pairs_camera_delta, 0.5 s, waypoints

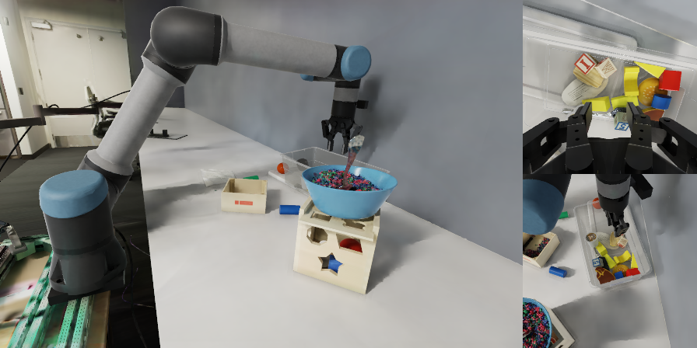R 258 -89 864, -4 93 37, 73 28 -62, 41. Camera 355, 5 -95 -32

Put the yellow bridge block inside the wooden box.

position x=+43 y=+71 z=+6 rotation rx=+2.1 ry=-0.9 rz=-2.4 grip=-1
